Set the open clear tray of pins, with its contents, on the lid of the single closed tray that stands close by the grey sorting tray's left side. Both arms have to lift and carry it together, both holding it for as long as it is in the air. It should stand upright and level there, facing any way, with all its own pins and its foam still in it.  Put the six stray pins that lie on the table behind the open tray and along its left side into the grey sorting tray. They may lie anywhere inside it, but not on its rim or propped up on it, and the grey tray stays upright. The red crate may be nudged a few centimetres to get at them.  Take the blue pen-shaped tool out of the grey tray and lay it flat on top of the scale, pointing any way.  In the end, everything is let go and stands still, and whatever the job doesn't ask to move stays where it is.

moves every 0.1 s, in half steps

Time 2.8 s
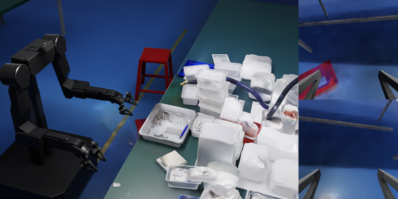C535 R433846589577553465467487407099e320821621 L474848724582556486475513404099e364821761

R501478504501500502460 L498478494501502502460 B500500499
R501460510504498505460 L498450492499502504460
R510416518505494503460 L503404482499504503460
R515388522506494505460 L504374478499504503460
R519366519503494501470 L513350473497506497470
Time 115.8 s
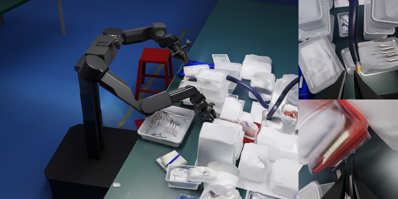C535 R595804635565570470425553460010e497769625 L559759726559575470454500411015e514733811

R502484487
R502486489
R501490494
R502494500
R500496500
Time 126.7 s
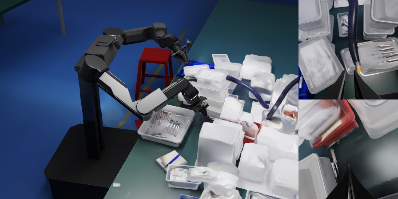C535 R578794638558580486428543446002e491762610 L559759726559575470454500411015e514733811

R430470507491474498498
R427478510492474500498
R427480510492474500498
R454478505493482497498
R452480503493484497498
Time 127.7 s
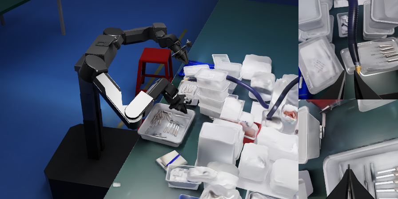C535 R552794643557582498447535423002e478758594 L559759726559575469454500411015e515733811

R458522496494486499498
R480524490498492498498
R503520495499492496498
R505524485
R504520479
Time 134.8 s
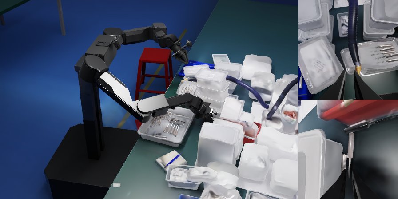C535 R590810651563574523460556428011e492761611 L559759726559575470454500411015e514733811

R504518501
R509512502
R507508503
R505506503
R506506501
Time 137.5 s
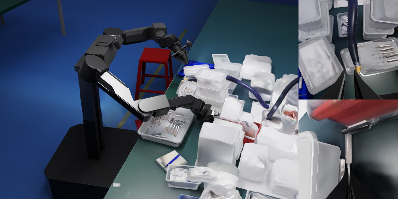C535 R593813652564574523460557428002e493762613 L559759725559575469454500411015e515733811

R494506501
R494506501
R494506501
R494506501
R494506501
R496506501
R496506501
R496504501
R496504501
R496504501
R496504501
R496504501
R496504501
R496504501
R496504501
R491488498
R485472495
R489442488500496498498
R500414478501496496498
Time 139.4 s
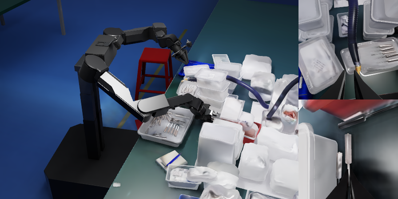C535 R589812651559577523457554428002e493761611 L559759726559575469454500411015e514733811

R511388473500496492498
R520362480500494488498
R488388488494492491498
R454424493489490494498
R441448501487488496498
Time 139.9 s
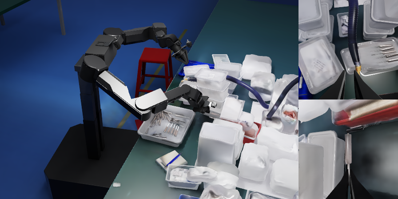C535 R583797647557579521458550424002e490753604 L559759726559575470454500411015e514733811

R440458506487488498498
R435462513487488498498
R432462509487488496498
R458460506491490494498
R456464506491490496498
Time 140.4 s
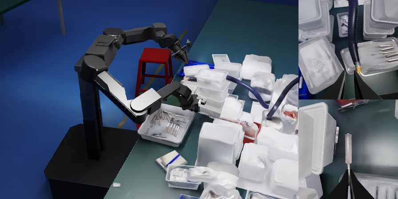C535 R568796648552584517461541418002e485751598 L559759726559575470454500411015e514733811

R444468505487490496498
R434464505485488497498
R458462504491490494498
R461460508493490493498
R445466502487492496498
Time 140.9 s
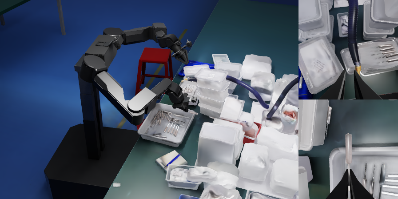C535 R552797649546588510463529412002e481749594 L559759726559575470454500411015e514733811

R433466501485490495498
R456466506491490494498
R458476506491488494498
R449486502489490496498
R445490500489490496498
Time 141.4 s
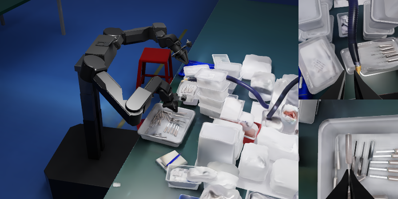C535 R537798650543590503467519408002e479747592 L559759726559575470454500411015e514733811

R478504502495490493498
R504518501500492492498e491500494
R509530492
R509520484
R517512480
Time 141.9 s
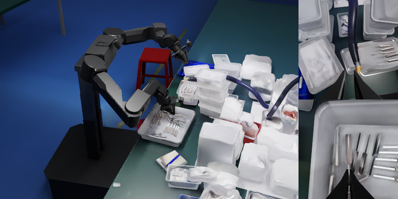C535 R536804653545589506473520406002e478750591 L559759726559575470454500411015e514733811

R517506484
R515504485501502496498
R516504489
R515502485
R515502485
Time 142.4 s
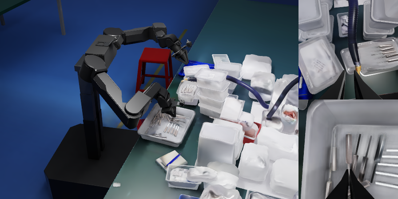C535 R537808652544589507473521406002e478752591 L559759726559575470454500411015e514733811

R516502487
R514496487
R512490489501500494514
R511488492501500494508
R509490486499502496505e497484494
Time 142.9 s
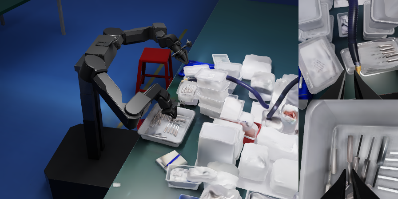C535 R538810653546589508474522406010e478753591 L559759726559575470454500411015e514733811

R509488486e497484494
R507488484
R508490488
R506490491
R507490495
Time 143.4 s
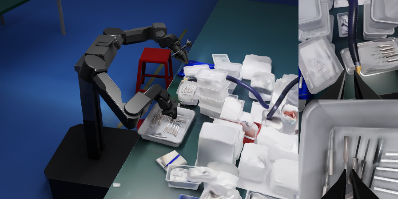C535 R538809651546589507473521406009e477752591 L559759726559575470454500411015e514733811

R506490499
R504494501
hold
hold
R505478503
R511456504504500501500
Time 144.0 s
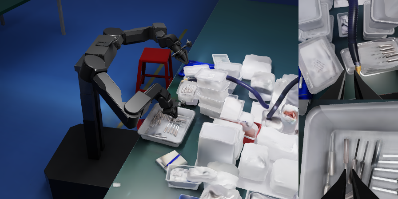C535 R539807651546589507473521406009e477750591 L559759726559575470454500411015e514733811

R526428507508502500500
R532414506512504500500
R559430509520506498500
R574456514529506503500
R551488509519506504500
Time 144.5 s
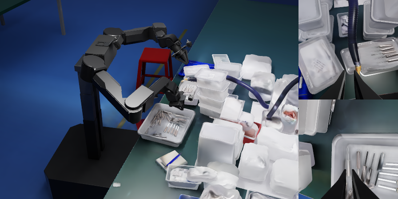C535 R549794651543589518469533411009e479743591 L559759726559575470454500411015e514733811

R555494510521506502500e513532516
R565494520531504504500e514544522
R552506514523506504500
R547516511521506504500
R560508517531504504500
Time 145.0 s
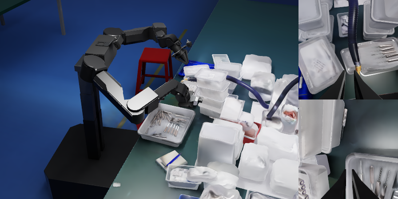C535 R562791653542584535466550420009e482748594 L559759726559575470454500411015e514733811

R548510515524504506500
R549520511519504504500
R558524517523502502500e524544538
R550526515519504504500e524546538
R536540517511502506500
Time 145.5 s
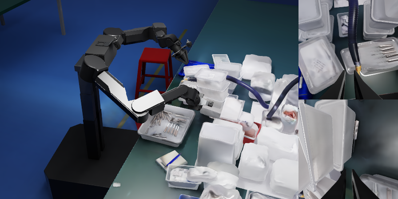C535 R575793655542577548465562430009e487753600 L559759726559575470454500411015e514733811

R533538512507502503500
R532540510
R517530513
R509534513
R507534513
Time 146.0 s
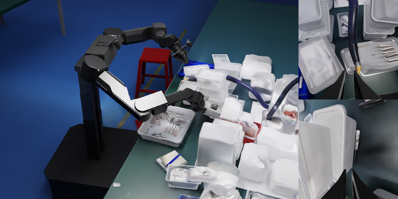C535 R581797655543576548464564432009e490755605 L559759726559575470454500411015e514733811

R505538515
R503536516
R501530514
R497530515
R495534515
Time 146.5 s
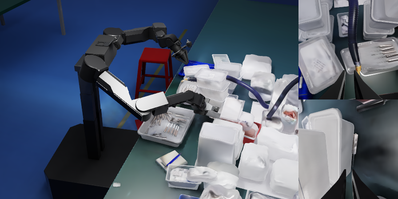C535 R583800655543576549463564433009e491756606 L559759726559575470454500411015e514733811

R495538517
R495536515
R493528516
R493522518
R493520518
R493520518
R493520518
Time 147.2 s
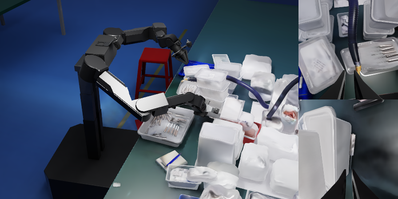C535 R583803655543576549463564432009e491757607 L559759726559575470454500411014e514733811

R493520518
R495514515
R497506507
hold
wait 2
R505512505500498502500
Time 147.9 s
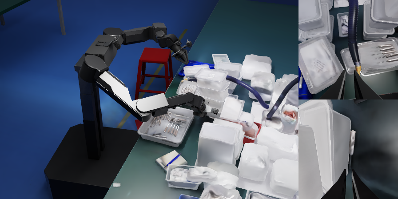C535 R583805657541576549464564432009e492758608 L559759726559575470454500411014e514733811

R508524511
R511532512501498504500
R508530509
R508526500501502504500
R506520501
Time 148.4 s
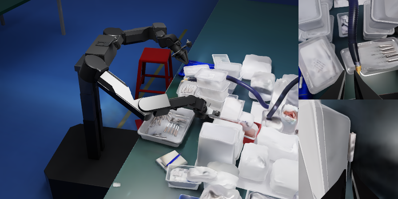C535 R585810659540577551464564432009e494760613 L559759726559575470454500411014e514733811

R505516505
R503512506
R503508504
R504508501
R502506502
